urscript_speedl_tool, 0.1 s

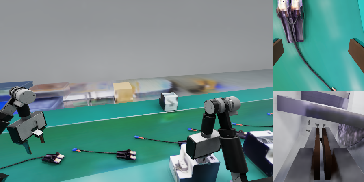R 274 515 435, 0 100 0, 95 0 32, 3. L -524 480 533, 0 100 0, -17 0 -99, 70. Base. Camera 626, -1 34 94, 100 2 0

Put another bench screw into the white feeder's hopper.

speedl(in_tool([-0.011, 0.001, 0.053, 0.00, 0.00, 0.00]), a=5) # right
rq_move(255) # right
speedl(in_tool([0.000, 0.000, 0.000, 0.00, 0.00, 0.00]), a=5) # left
rq_move(16) # left
set_base([0.000, 0.000, 0.00])
